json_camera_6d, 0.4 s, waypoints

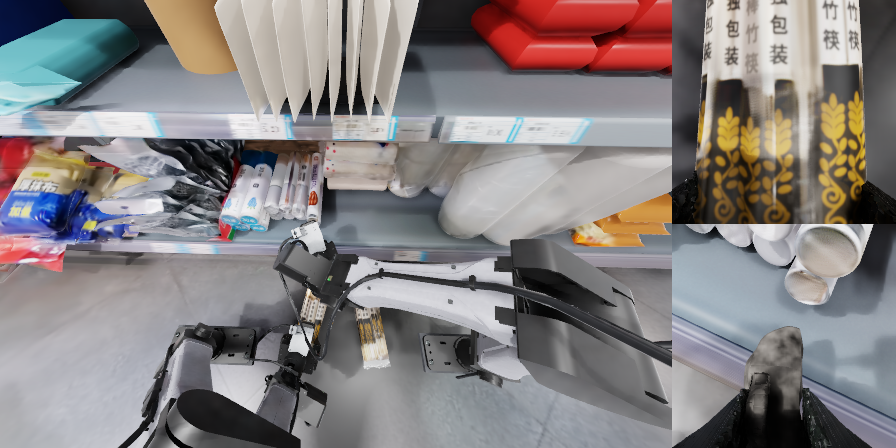R -61 69 538, -21 -25 94, 92 -37 11, 28. L -97 362 600, 13 -8 99, 97 20 -12, 68. Camera 740, 0 -50 -87
{"right": {"position": [-0.061, 0.069, 0.538], "rotation": [-0.321, -0.895, -0.309, 0.923, -0.369, 0.111], "gripper": 0.028}, "left": {"position": [-0.097, 0.362, 0.600], "rotation": [0.193, -0.976, -0.105, 0.972, 0.205, -0.116], "gripper": 0.068}}

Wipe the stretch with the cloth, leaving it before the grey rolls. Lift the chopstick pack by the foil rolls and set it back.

{"right": {"position": [-0.141, 0.042, 0.531], "rotation": [-0.235, -0.902, -0.361, 0.935, -0.312, 0.170], "gripper": 0.000}, "left": {"position": [-0.097, 0.361, 0.600], "rotation": [0.195, -0.975, -0.104, 0.972, 0.207, -0.111], "gripper": 0.027}}
